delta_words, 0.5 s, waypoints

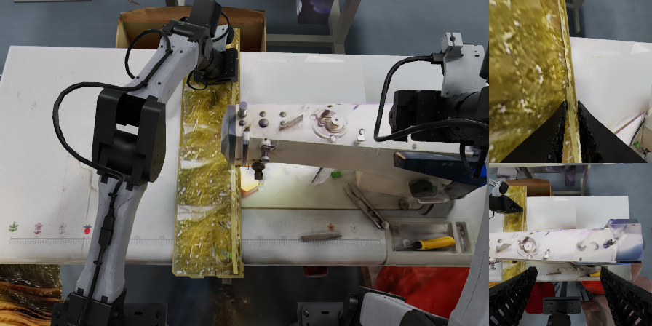R 290 523 298, 1 88 47, 100 -1 -2, 93. L 6 817 564, 44 86 25, 90 -42 -12, 18. Camera 845, 4 92 39, 100 -4 0

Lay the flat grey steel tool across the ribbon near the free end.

R right 0 tipaway 0 open 1 L left 21 up 47 near 11 tipaway 1 cw 2 tipleft 3 open 8
